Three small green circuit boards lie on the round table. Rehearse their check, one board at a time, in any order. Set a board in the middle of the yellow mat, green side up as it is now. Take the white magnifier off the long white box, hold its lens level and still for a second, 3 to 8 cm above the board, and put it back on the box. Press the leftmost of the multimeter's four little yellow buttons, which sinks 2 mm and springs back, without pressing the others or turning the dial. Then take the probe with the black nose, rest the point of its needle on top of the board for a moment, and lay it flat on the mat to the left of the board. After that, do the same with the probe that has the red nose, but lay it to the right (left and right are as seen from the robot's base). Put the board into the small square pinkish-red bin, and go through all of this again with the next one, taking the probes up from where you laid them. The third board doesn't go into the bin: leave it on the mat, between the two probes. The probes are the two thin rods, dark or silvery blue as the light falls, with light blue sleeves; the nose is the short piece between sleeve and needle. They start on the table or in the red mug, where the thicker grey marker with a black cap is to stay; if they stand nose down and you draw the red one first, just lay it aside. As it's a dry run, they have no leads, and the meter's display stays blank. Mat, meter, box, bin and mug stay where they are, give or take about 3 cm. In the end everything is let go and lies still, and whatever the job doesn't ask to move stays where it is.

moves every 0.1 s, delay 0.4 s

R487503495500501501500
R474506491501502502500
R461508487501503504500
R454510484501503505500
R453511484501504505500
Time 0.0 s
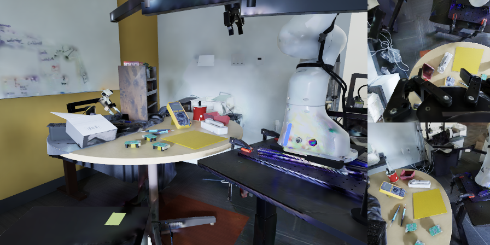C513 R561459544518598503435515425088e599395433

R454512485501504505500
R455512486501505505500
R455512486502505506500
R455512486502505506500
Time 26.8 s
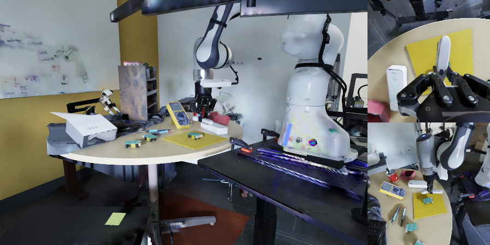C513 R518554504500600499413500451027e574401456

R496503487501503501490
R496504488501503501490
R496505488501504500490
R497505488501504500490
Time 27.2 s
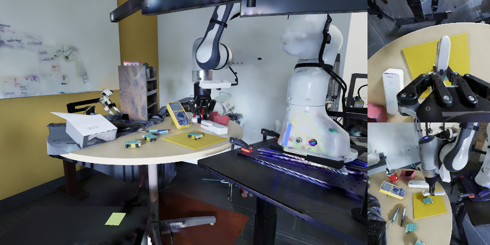C513 R517555501500600499413500451027e573401455

R497504491501503500490
R498502493501503500490
R499501495501503500490
R499500496501503500490
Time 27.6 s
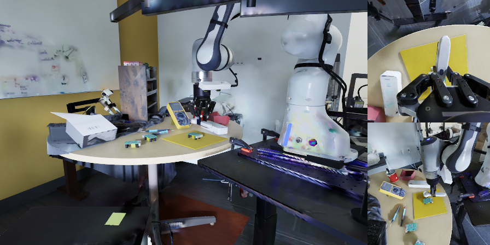C513 R516556498500600499413500451027e572401455

R499500497501503500490
R499500497501503500490
R500500497
R501500498
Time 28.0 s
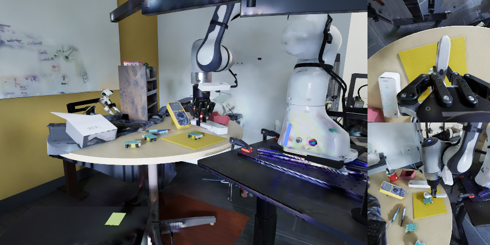C513 R516557497500600499413500451027e572402455

hold
hold
hold
hold
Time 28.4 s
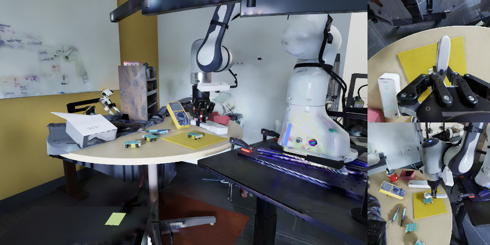C513 R515557496500600500412500453027e572402455

hold
hold
hold
hold
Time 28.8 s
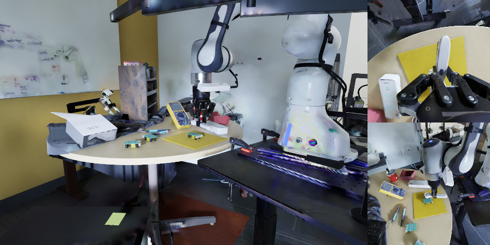C513 R515557496500600500411500454027e572402455

hold
hold
hold
hold
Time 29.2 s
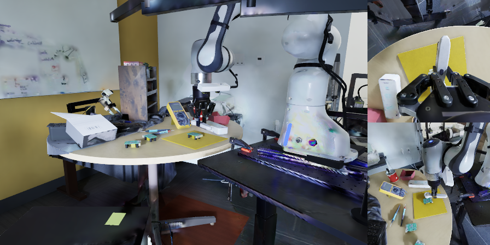C513 R515557496500600500411500454027e572402455

hold
hold
hold
hold
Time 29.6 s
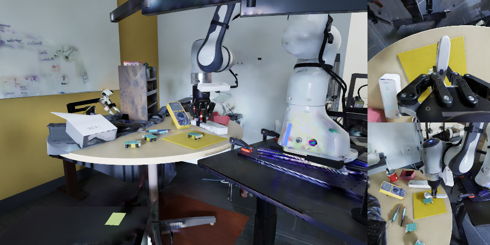C513 R515557496500600500411500454027e572402454

R506499512
R511497525
R515496537
R518496545
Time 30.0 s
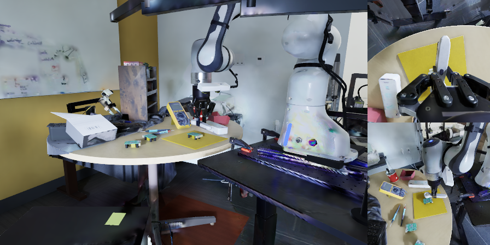C513 R515557496500600500411500454027e572402455

R518497547
R517498546
R516500545497498499490
R515502544497498499490
R514505544497499500490
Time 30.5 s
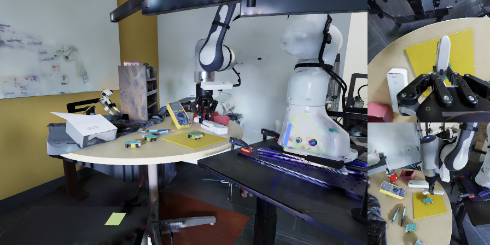C513 R520556505499600502411500455027e574401456

R514507544496499500490
R514509544496499500490
R513510545496499500490
R513512545496499500490
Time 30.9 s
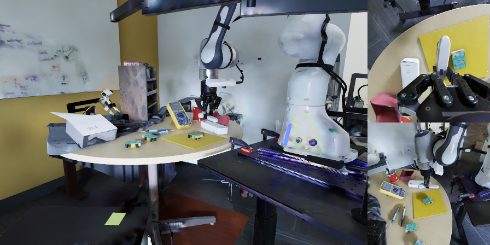C513 R526553518500600503411501455027e576402459

R513514545496499500490
R511518542496499500490
R509520538496499500490
R506521531496499500490
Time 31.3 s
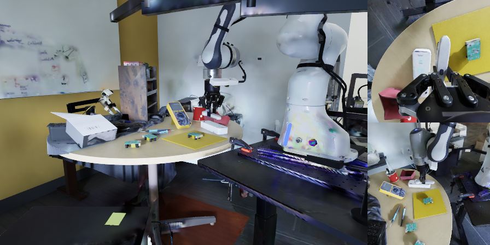C513 R531553531500600503411501455027e576404464

R503523522496499500490
R500524514496499501490
R498524509497498501490
R498522507497499501490
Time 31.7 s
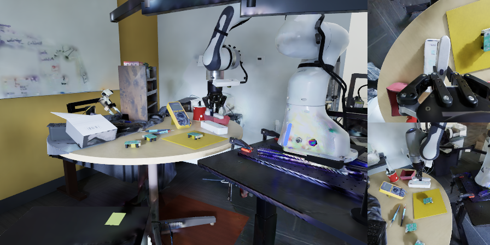C513 R536555542500600503411502455027e576407470

R497519507
R497518508
R497517508
R497517507
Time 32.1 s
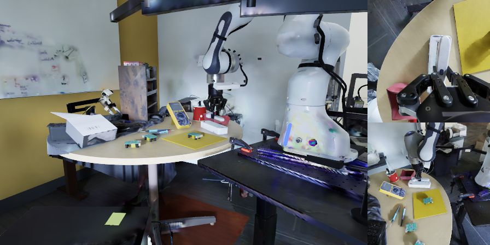C513 R537559545501600501411502455027e575410475

R497516506
R497516506
R497514506
R497512507
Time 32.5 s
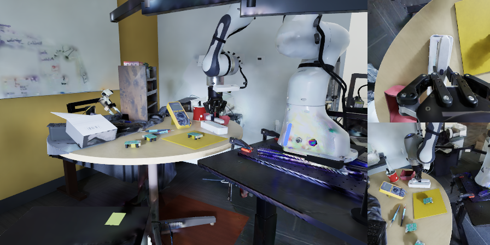C513 R537562546502600501411502455027e574411477

R497510507
R497509506
R497509506
R497509506
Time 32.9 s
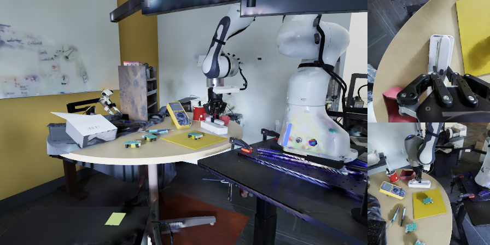C513 R537564546501600501411502455027e573412478

R498509505
R499507504
R499504502
hold
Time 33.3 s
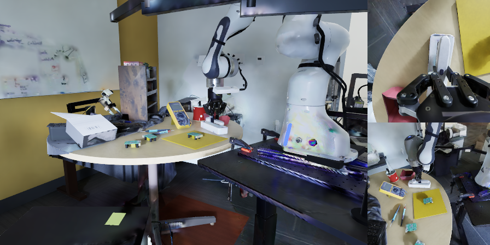C513 R537564546501600500411501454027e573413478

hold
R499500498
R499500498
R499500498
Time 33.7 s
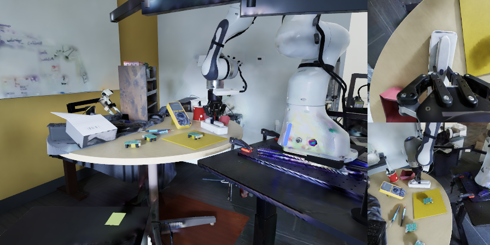C513 R537566548500600500411500454027e572414480

R499500498
R499500498
R499500498
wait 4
R501499499500500500522
R500499500500500500522
R500499500500500500522
R501499500500500500513
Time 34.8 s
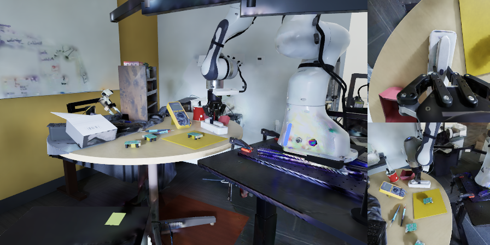C513 R536566548500600500411500454027e572414480

R501484501
R500469502
R493458505500499500460
R486450507500499500460
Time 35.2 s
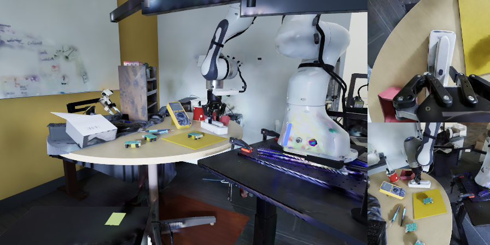C513 R536566547500600500411500454047e572414480

R477451510499498499460
R471455512499498499465
R466463514499498499475
R462469515499499499485
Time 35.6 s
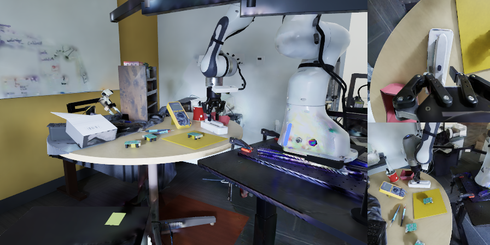C513 R534561549499600500411499454041e573413478

R461475516499500498494
R459479518
R458483520499501498500
R457487522
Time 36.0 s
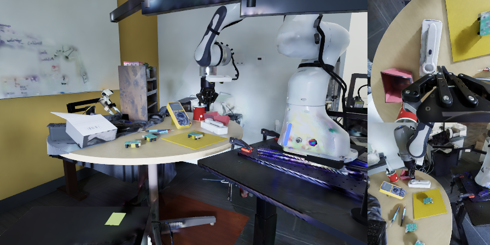C513 R526549552498600500413499451003e574410474

R456490523
R456491524499501498500
R455493525
R456495525
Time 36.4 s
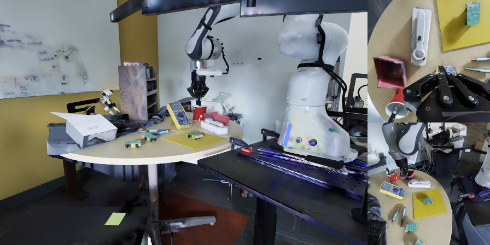C513 R514542556498600500414498449001e570411475

R468497520500502497500
R471500519500502497500
R475501518500502497500
R476501517500502496500
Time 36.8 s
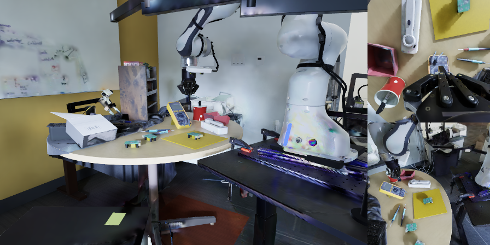C513 R501539561497600500415497447001e566416478

R481500515501502496500
R485504512501502496500
R489507510501502496500
R493508509501502496500
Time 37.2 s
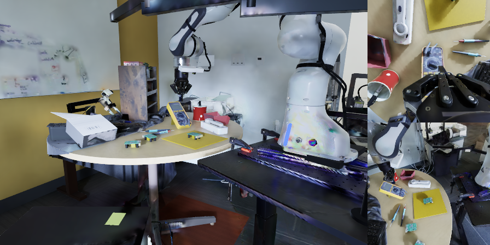C513 R491539565497600499416497447000e561421482

R495508509501502496500
R496507508501502496500
R496506508501502496500
R495505507501502496500
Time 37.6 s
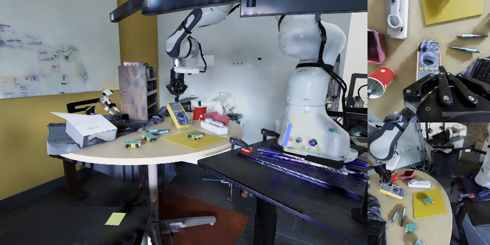C513 R486540568497600499416496446000e558425484

R496503506502502496500
R498501505502502496500
R500500505502502496500
R502498505502502496500
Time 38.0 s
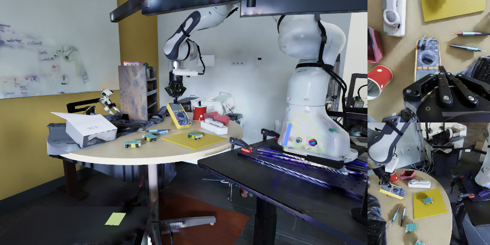C513 R484543569496600498416496446000e557428486

R503498505502502496500
R503498504502502496500
R503499503501502496500
R502499502501501497500
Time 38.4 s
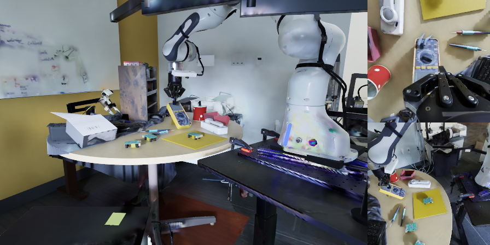C513 R483544569496600498416496446000e556429487

R502500502
R501500502
hold
hold
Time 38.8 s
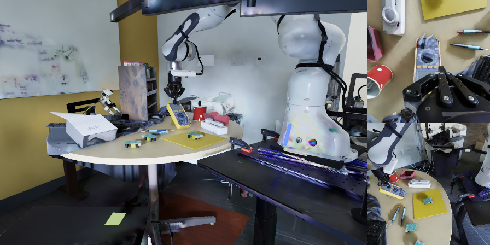C513 R483544570499600499415498447000e556429487

hold
hold
R502509496
R504517493
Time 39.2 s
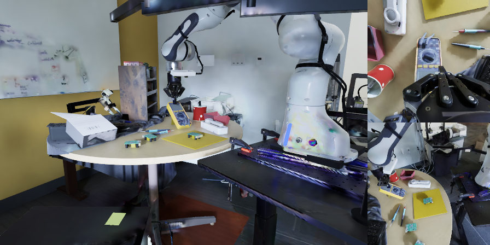C513 R484544570500600500415500447000e555430486

R505521491
R503522495
R500519499
R498515503
R498510503
R496508505
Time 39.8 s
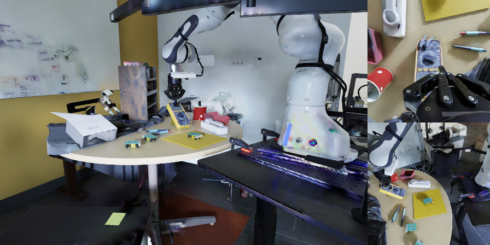C513 R485547569501600499415500447001e554431487

R495507506
R495506507
R494506507
R495505507
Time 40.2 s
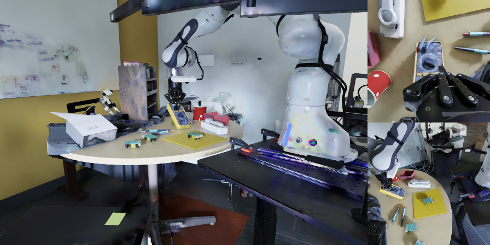C513 R485552568502600498415500447001e554433488

R495504507
R495503506
R496503505
R496503505
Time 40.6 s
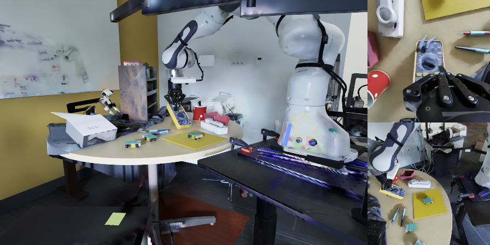C513 R485553569501600498415500447001e553434489

R496503505
R496503505
R496503505
R496502504
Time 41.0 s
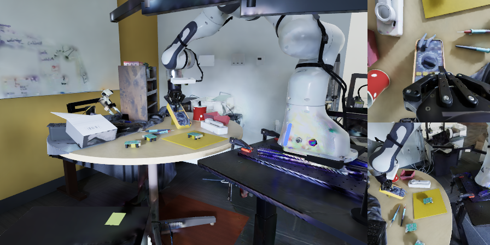C513 R484554570501600498415500447001e553435489

R497502504
R497502504
R497502504
R497502504
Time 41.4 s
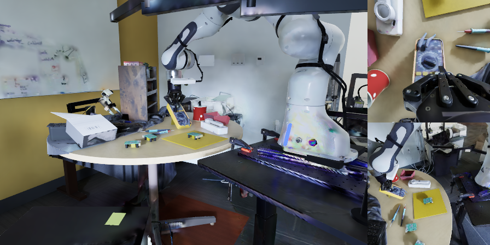C513 R484554570501600498415500447001e553435489

R497501503
R498501503
R498502503
R498502503
R502491495501497501500
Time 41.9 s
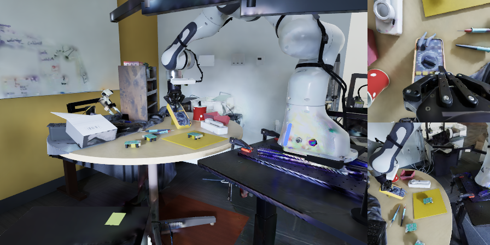C513 R484554570501600499415500447001e553436489

R506480488501495501500
R501477480501487501536
R497475472500479501536
R491480466499473500533
R487485463498471500524
R485492464498470500514
R485496465498469500505
R485498468498469499500
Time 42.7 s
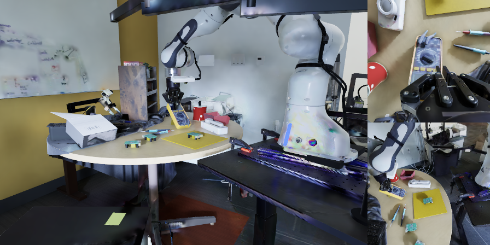C513 R482551570500600501419501441013e553433488

R484499470499469500500
R483501472499469500500
R482504473499469500500
R481507474499470500500
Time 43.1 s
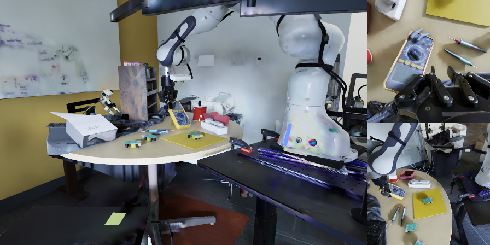C513 R475549562500600501439501421036e552431486

R480510475498470500500
R479512477498469500500
R478513479498469500500
R477515482499469501500
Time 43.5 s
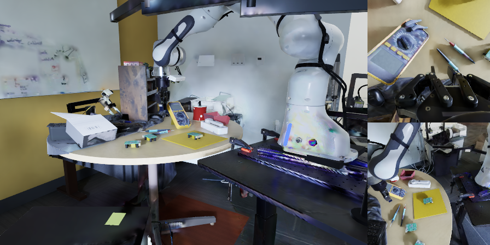C513 R468550553500600501467501405036e551432485

R477517484499469501500
R480519487499471501500
R483519489498473501500
R487516493498478501500
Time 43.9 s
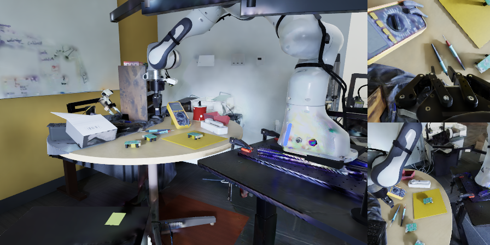C513 R462554547501600501496501400036e548434485

R491514496498483501500
R494511498499487501500
R495509499499490501500
R496507498499492501500
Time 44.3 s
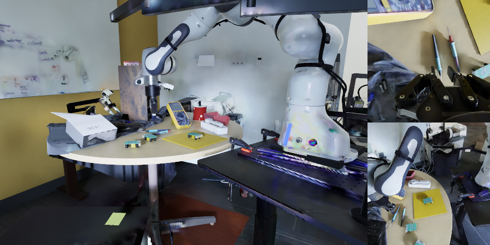C513 R457561542501600501522501403036e546439486

R496506498499492501500
R496506498499493501500
R496506498499493501500
R496503498498494501500
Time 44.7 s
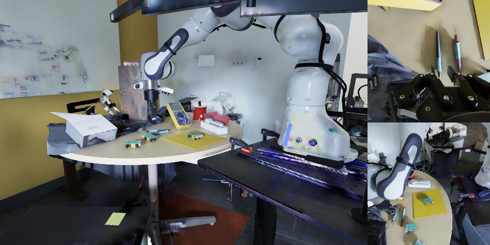C513 R456565542501600501533500406036e544442487

R497500498498495501500
R497497498498496502500
R497496498499497501500
R498496498499497501500
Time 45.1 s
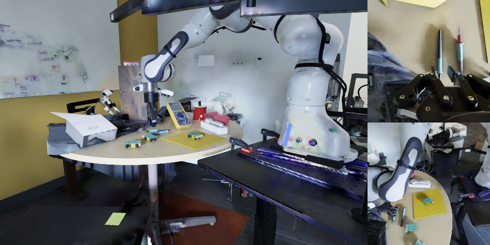C513 R455568542501600501537501407036e544444488

R498496498499497501500
R499496498
R500497498
R502498499
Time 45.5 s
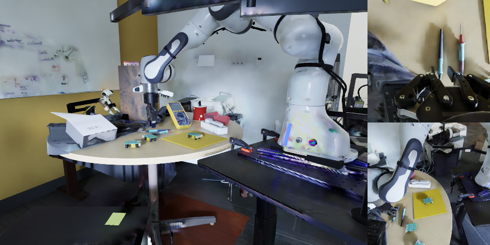C513 R455569542501600501538500408036e544445488

R502498500
R503499499
R502499499
R502499498
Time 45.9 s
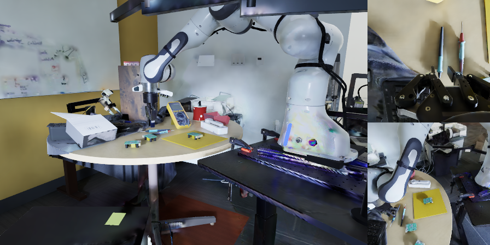C513 R454568541500600501541500409036e544445488

R502499498
R502499498
R502499498
R502499498
R502499498
R502499499
R502499499
R501498500
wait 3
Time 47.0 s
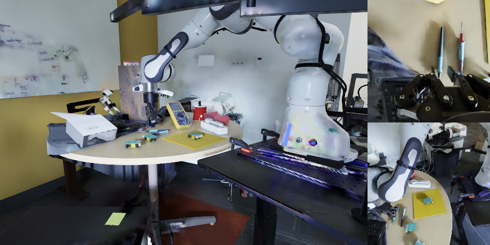C513 R454568541500600500541500409036e544445488

hold
hold
hold
R504510500
R506519500
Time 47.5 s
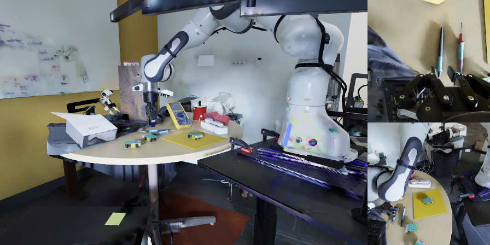C513 R454568541500600500541500409036e544444488

R506523501
R503523503
R498520505
R495517506
R494513506501499503500
R493510506501499503500
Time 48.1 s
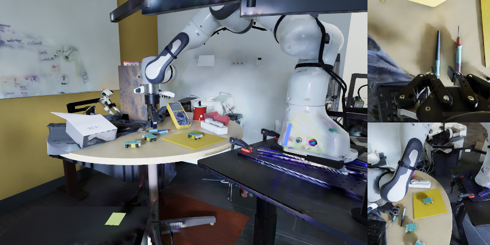C513 R457571540502600499541498409036e544445488

R493508506501499503500
R492507506502499503500
R492507506502499503500
R492507506501499503500
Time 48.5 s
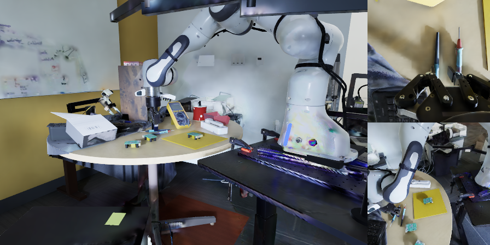C513 R458574540503600498541498409036e544446489

R494507505
R495506504
R496503504501500501464
R497501503500500500464
R498499501500500500467
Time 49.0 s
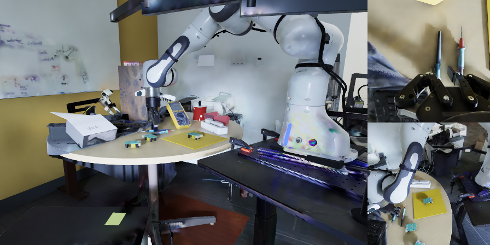C513 R457574540501600499541499409036e544446489

R499500500500500500477
R500500499500500499487
R500500498500500499489
R502486497500502498489
